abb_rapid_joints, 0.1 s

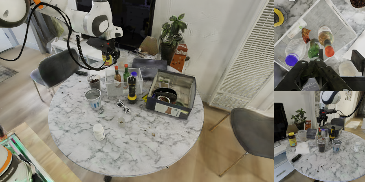R joints 7 28 4 -99 -2 135 10, 688 128 249, 11 3 -99, -1 100 2, 54. Camera 128 -468 762, 59 41 -70, 59 -81 2
MoveAbsJ [6.9,27.8,3.9,-98.5,-2.1,135.3,10.2], vmax, fine, tool0;
g_MoveTo 54.3;

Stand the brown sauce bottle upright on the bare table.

MoveAbsJ [8.0,31.6,2.7,-93.6,-3.8,134.8,12.3], vmax, fine, tool0;
g_MoveTo 54.7;
